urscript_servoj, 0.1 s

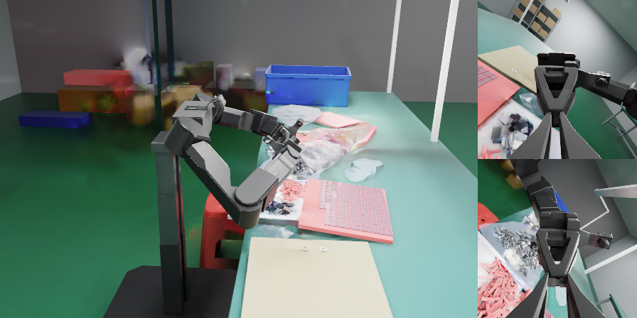R joints -59 43 61 -112 -18 29 -15, 472 -3 229, 0 100 -1, 61 0 79, 19. L joints 60 -47 -71 111 114 -20 -22, 472 15 228, 1 -100 1, -79 0 62, 8. Torso joints 120. Base. Camera 418 -1745 811, -7 94 -34, 100 8 0
servoj([-1.0213, 0.7574, 1.0590, -1.9605, -0.3205, 0.5032, -0.2605]) # right
rq_move(207) # right
servoj([1.0500, -0.8120, -1.2312, 1.9368, 1.9811, -0.3510, -0.3855]) # left
rq_move(234) # left
set_torso([0.120])
set_base([0.000, 0.000, 0.0000])

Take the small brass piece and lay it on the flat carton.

servoj([-1.0217, 0.7574, 1.0590, -1.9604, -0.3226, 0.5055, -0.2591]) # right
rq_move(229) # right
servoj([1.0500, -0.8120, -1.2312, 1.9368, 1.9812, -0.3511, -0.3870]) # left
rq_move(237) # left
set_base([0.000, 0.000, -0.0005])
